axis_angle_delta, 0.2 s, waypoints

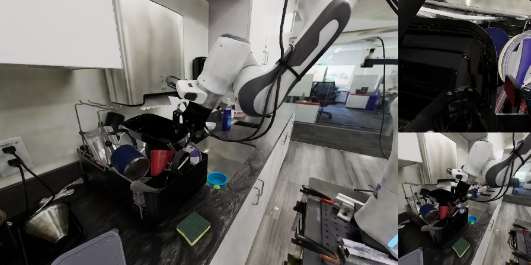R 592 185 224, 51 3 -86, -84 -18 -51, 40. Camera 247 570 441, 54 -77 -34, -82 -58 0

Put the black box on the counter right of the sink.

position: 0.0 0.2 0.0; rotation: 0.31 -0.11 0.94 0.2; gripper: 4.0
